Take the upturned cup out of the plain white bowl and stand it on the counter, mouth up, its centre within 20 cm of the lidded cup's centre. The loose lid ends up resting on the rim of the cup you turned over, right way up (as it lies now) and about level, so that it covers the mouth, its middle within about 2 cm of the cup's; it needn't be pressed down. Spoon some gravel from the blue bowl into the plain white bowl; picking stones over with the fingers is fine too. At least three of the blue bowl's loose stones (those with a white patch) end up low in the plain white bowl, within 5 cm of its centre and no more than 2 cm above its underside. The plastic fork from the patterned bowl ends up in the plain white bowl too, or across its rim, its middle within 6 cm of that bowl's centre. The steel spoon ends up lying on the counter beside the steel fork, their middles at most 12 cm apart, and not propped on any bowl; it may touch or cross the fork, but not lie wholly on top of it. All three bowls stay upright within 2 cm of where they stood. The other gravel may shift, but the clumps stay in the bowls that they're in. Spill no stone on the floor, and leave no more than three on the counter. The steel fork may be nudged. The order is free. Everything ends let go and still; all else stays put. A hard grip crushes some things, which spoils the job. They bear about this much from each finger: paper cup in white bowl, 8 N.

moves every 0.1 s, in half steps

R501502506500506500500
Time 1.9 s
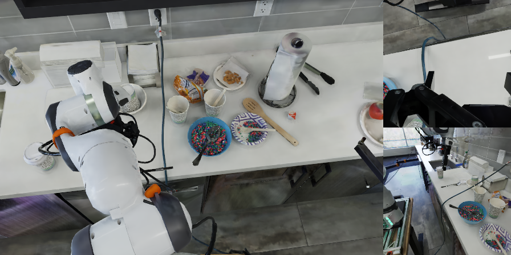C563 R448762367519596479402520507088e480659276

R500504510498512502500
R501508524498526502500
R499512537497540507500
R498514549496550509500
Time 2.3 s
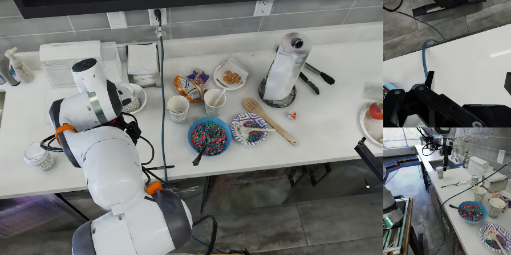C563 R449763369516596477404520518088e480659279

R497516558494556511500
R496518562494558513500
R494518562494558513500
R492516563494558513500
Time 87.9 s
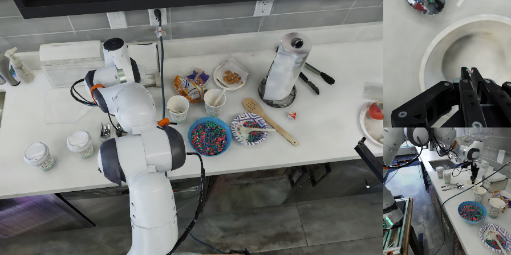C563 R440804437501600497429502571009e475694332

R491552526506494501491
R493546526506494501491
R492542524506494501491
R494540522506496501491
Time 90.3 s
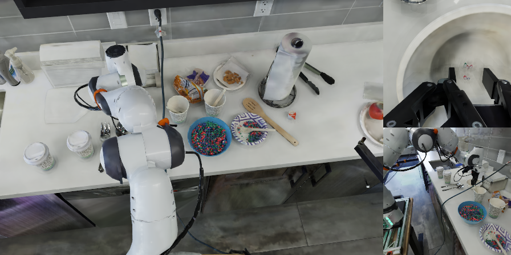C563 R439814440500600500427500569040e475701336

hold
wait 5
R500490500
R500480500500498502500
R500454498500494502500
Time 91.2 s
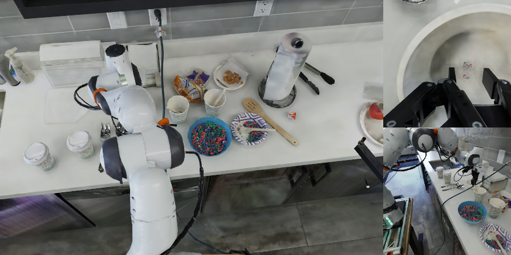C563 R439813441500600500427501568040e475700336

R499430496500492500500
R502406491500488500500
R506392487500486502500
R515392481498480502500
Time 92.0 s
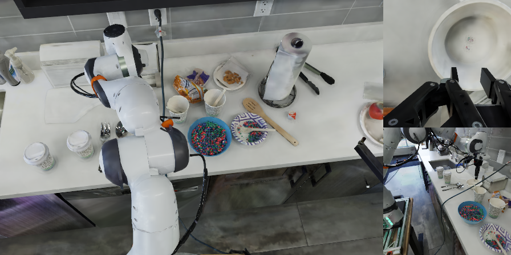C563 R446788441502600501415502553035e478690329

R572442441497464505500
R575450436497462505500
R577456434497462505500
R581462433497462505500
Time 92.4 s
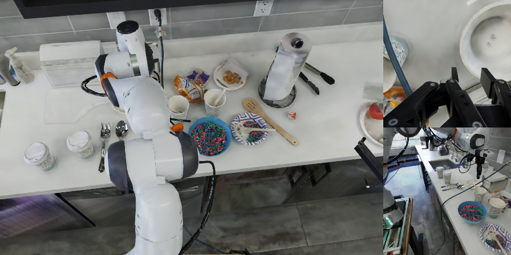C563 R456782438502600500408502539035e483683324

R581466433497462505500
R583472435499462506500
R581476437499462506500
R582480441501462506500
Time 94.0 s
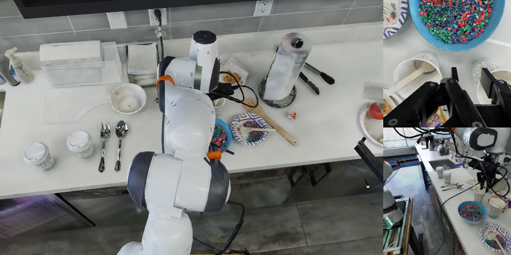C563 R515774418501600496407500463035e500670307

R586502473507462503500
R587504475509462502500
R585504477509462502500
R586506479507462503500
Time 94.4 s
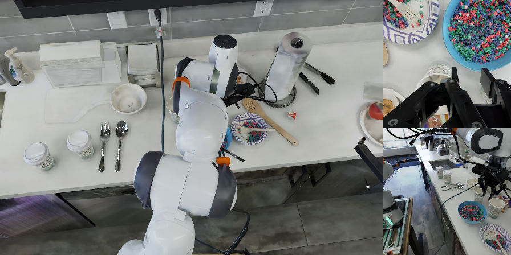C563 R530774414501600497415499447035e503670306

R586508481507462503500
R587512485507462505500
R588514489507462505500
R589518497507462505500
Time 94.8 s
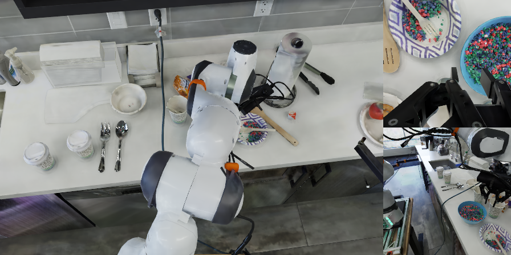C563 R544775410501600496427498432035e507670305

R590520503509462504500
R591522509509462504500
R592524510509462502500
R594526512509462502500
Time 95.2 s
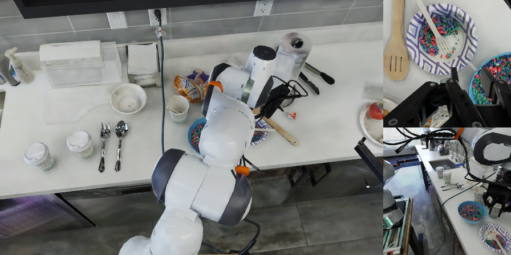C563 R558777407501600497441498419035e512673306

R594526514507462503500
R597530516507462503500
R599534515506462501500
R595540516506462501500
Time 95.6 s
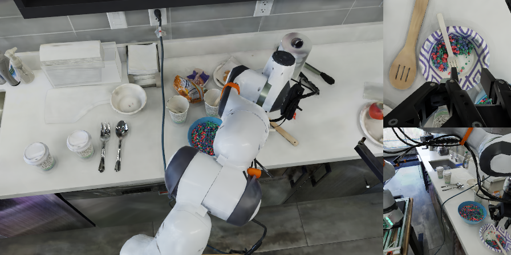C563 R572781407499600498457498410035e518677308

R587540516504464499500
R568536515504472499500
R554534516504476499500
R542532516504478499500
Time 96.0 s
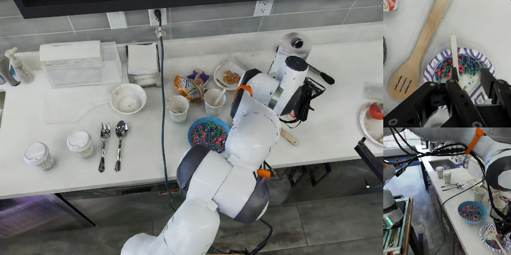C563 R581787407499600498469498405035e524682311

R536528515504480499500
R531526514506484497500
R529522513506486497500
R523516512506490497500
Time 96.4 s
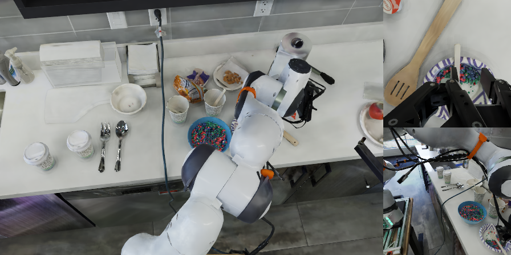C563 R584790407499600497476497403035e526685312

R521516514506490499500
R521516514506490499500
R521520514506490499500
R521520514506490497500
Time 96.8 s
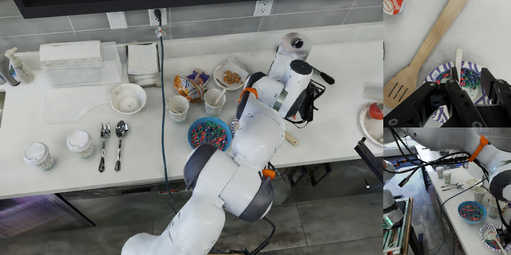C563 R586792407499600497480497402035e527686313

R517516513507492496500
R515510513507494496500
R511504514508496498500
R511502512508498498500
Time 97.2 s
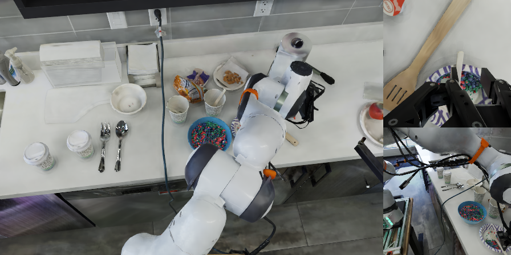C563 R586793407499600497481497402035e528687313

R511502512508498498500
R509502513508498498500
R506504511
R503504506
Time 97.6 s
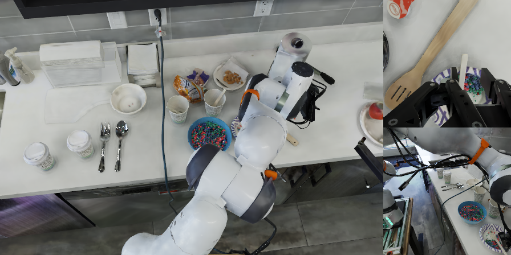C563 R588793409500600500482500402035e528687313

R500504502
hold
hold
R496500499
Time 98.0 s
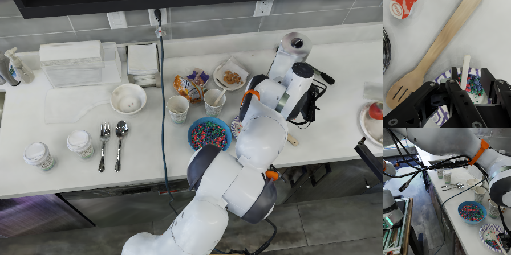C563 R588794409500600501482500402035e529687313

R497498496
R497498496
R499500496
R499500496
R499498496
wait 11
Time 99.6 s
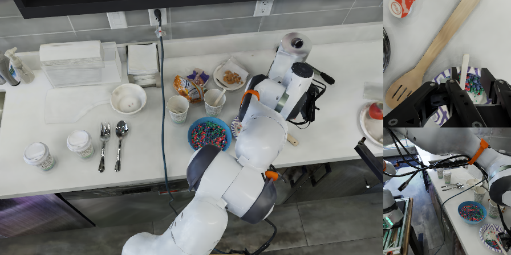C563 R587794409500600500482500402035e529687313

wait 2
R502512498
R502522498
R503544493
R505564493
R505574495
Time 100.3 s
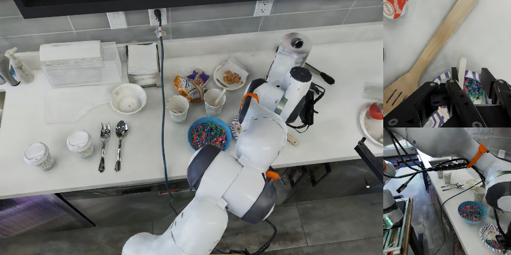C563 R587798407500600500482500402035e529688313

R506576499
R505564505
R506552509
R506532511
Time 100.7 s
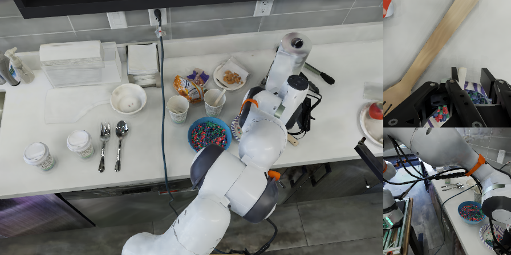C563 R588807406500600500482500402035e531690314

R506520511
R506512511
R506510511
R506508511
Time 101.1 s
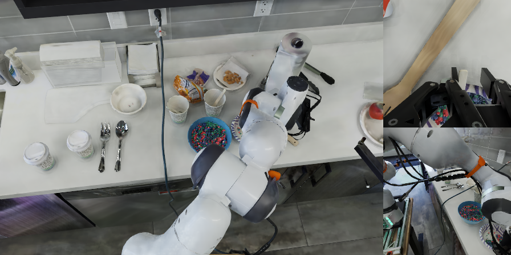C563 R588808406500600500483500402035e531691314

R504508509
R504504509
R504502507
R501500506500500500465
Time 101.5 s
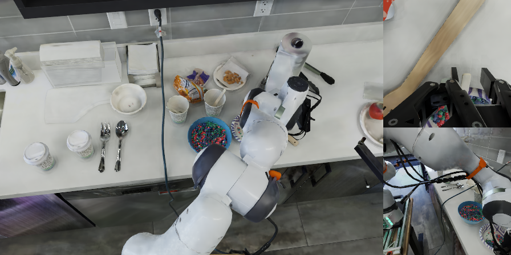C563 R589809407500600501482501402034e532692315

R499498504498500500465
R496498503498498500468
R496498499498500500478
R495498497498500500488
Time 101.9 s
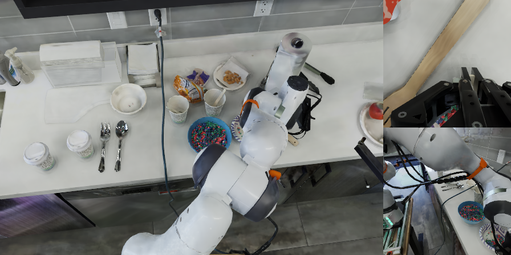C563 R589809408500600501483501402010e532692315

R495498495498500500490
R497498494498500500490
R497498494498500500490
R497498494
R497498494
R497498496
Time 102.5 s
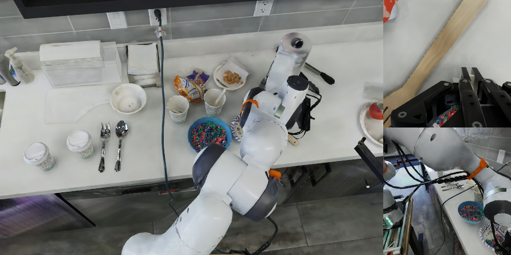C563 R588809407500600500482500402010e532692315

R497498496
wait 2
R498486498
R500476498
R500448498
R500422500
R500432500
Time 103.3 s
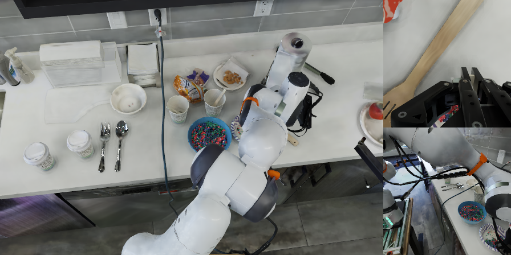C563 R589803407501600499483499402010e530690314

R498452500
R496478501
R496496501
R496504501
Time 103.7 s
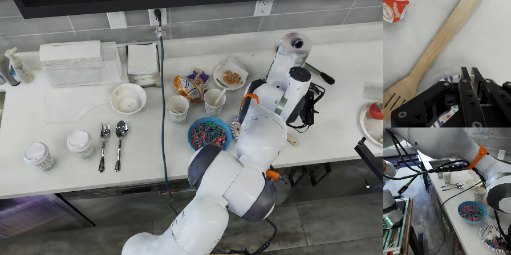C563 R589798407501600499483499401010e529688313

R496504501
R496504501
R496504501
R496504501
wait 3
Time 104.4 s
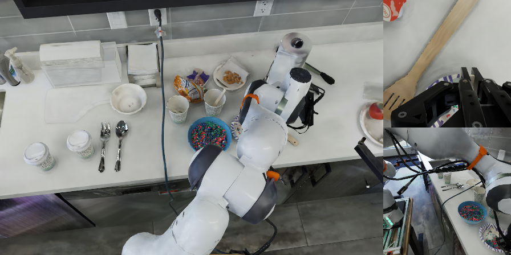C563 R588799407500600499482499402010e529688313

hold
R503500504
R503500504
R503500504
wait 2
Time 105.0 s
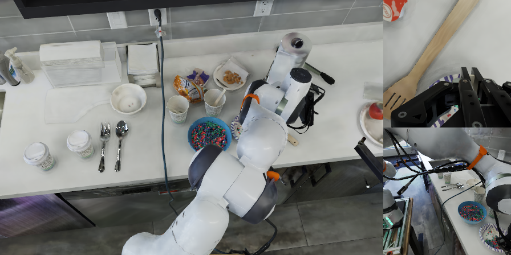C563 R588799407500600500482500402010e529688313

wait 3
R493494497
R486488493
R466472484
R448454476500502498490
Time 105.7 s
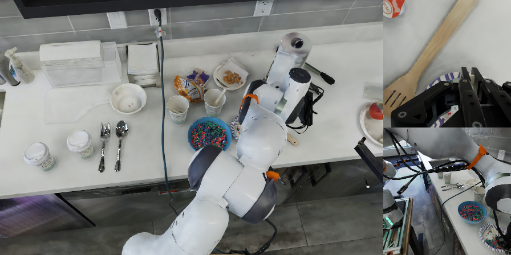C563 R586798407500600500483500402010e529687312

R432436466499504496490
R423426460497506494490
R416422455497508494490
R413424454496510493490
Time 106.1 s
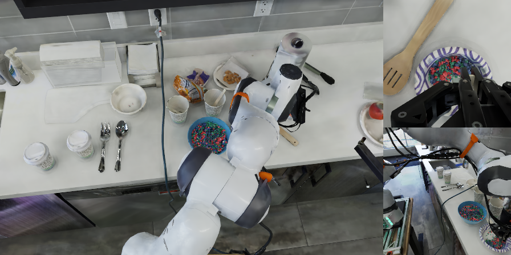C563 R577790405501600501483501401010e522679308

R411428452496510493490
R411432452496510493490
R410434455496510493490
R410434457496512493490
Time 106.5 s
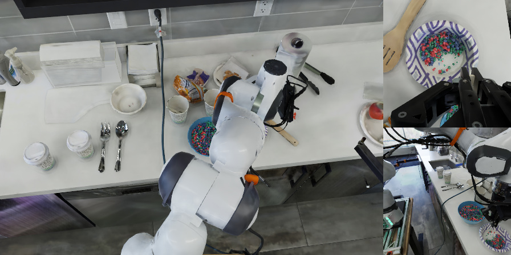C563 R565781401503600500481501402010e514671301

R409436461497512494490
R409438461497512494490
R407440463497510494490
R405442464495510493490
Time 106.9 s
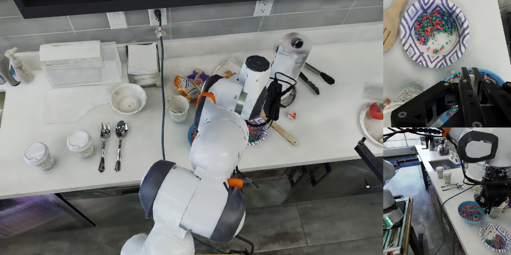C563 R552774399505600501479502402010e505666296

R402446468495510493490
R400450471495512495490
R400454477495512495490
R402458480495512495490
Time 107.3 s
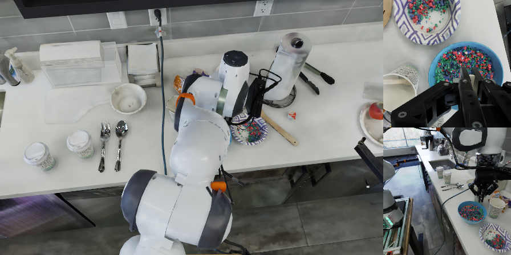C563 R538768398507600500477502403010e498663291

R404462486495512493490
R402468491495512493490
R403474495495510493490
R404478501495510493490
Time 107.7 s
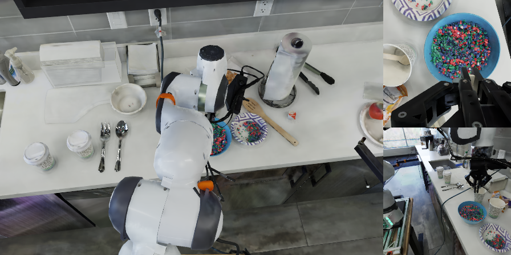C563 R522766399508600499474501403010e494661289

R409482504495510493490
R412486509494512491490
R417490514494512491490
R421492522494510489490
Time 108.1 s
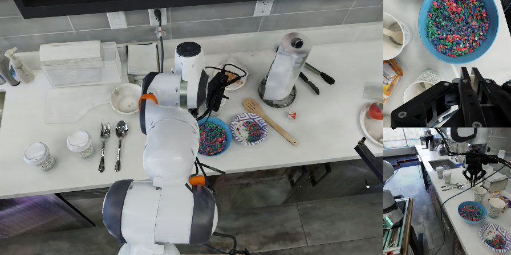C563 R507766401508600498472501404010e491661290

R423498532494510489490
R424504539494510489490
R426512547494510491490
R428516551494510491490
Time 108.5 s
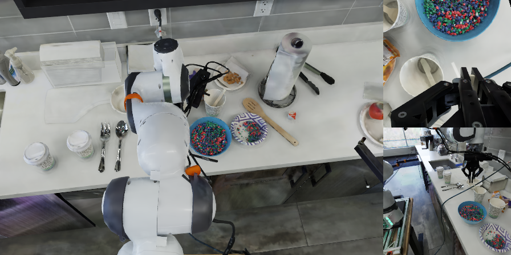C563 R495767405510599498470501405010e490662293

R432520556494510491490
R434522558494510489490
R435526562496510489490
R435528564496510489490
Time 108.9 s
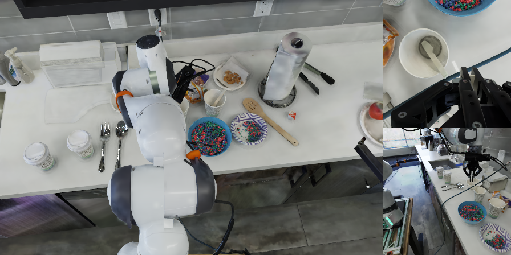C563 R481772412512599496468500405010e491667302

R437532563496510489490
R439534565496512489490
R442538567496512489490
R444542568496512489490
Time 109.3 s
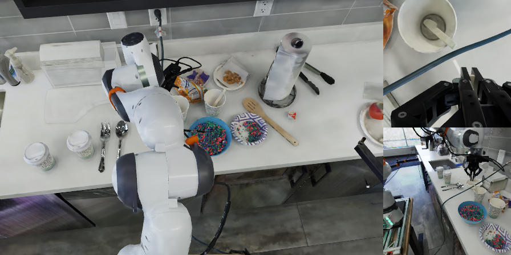C563 R470779418513599495466500406010e491673313

R448548569496512489490
R453552570495512487490
R464558564495510487490
R475560558497510486490
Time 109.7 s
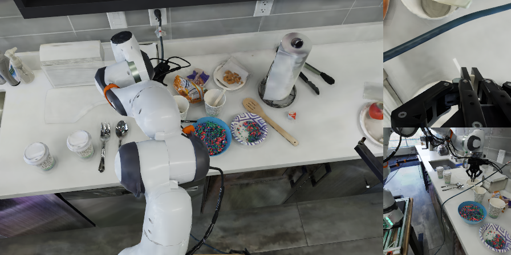C563 R460787425514599493464498407010e489682323

R489548547498510488490
R501542536500510488490
R510534529500508488490
R515528524501508485490
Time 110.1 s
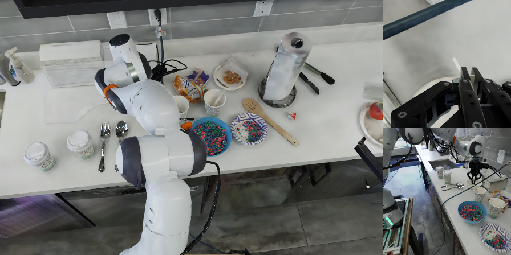C563 R458795428514599491463497407010e488688329

R514524522502506487490
R512518520502506487490
R512516520504506487490
R514514522504506487490
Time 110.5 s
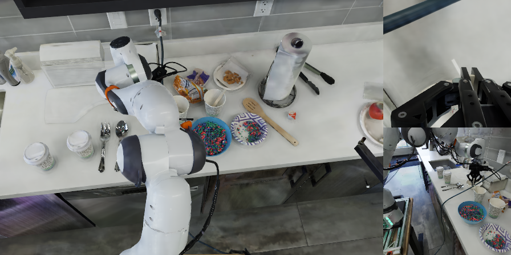C563 R458799428514598490462496408010e488690330

R514516522504506489490
R512516522504504489490
R514514522504504489490
R512508522506504489490
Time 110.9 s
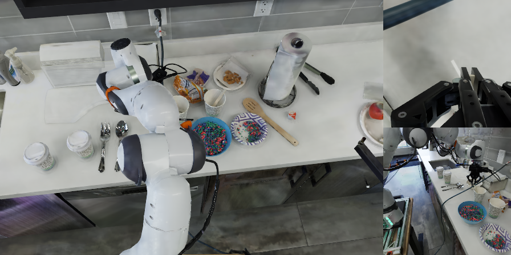C563 R458801428515598489462496408010e488691331

R512504522506504489490
R512500522506504489490
R514498520506506489490
R514498520506506489490
